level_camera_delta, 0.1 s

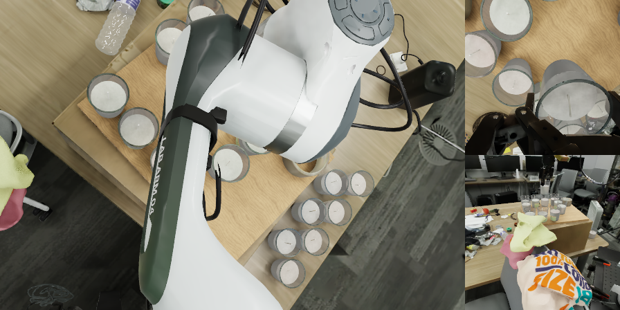R 186 662 211, -4 99 12, -100 -4 -1, 68. Camera 1114, 25 96 12, 97 -26 0

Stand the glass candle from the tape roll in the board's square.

R470505534498503495459
